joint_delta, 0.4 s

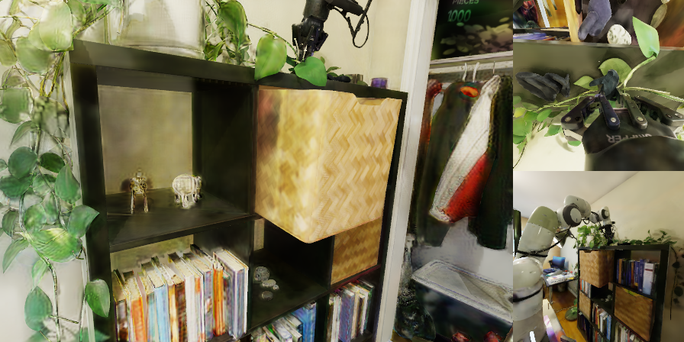R joints -7 16 16 -61 -8 97 5, 698 38 434, 32 -2 -95, -2 100 -2, 30. Camera 75 690 257, 77 -60 -19, -61 -79 3

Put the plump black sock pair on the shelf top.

R496537502518498517467470
